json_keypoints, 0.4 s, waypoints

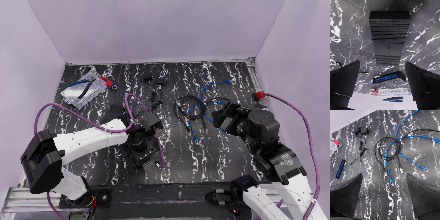R 228 -235 249, 91 12 -39, -5 -91 -40, 86. L 188 98 76, 2 -2 -100, -56 83 -3, 86. Camera -117 -14 843, 53 -1 -84, -2 -100 0
{"right": {"points": [118.1, -249.5, 295.8, 230.4, -186.6, 270.6, 225.1, -283.8, 228.0]}, "left": {"points": [186.5, 100.5, 195.6, 158.9, 141.8, 74.2, 217.9, 53.7, 77.1]}}

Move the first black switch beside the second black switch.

{"right": {"points": [118.1, -249.5, 295.9, 230.5, -186.6, 270.8, 225.2, -283.8, 228.3]}, "left": {"points": [183.2, 107.6, 196.9, 134.3, 124.8, 76.5, 233.9, 88.8, 77.4]}}
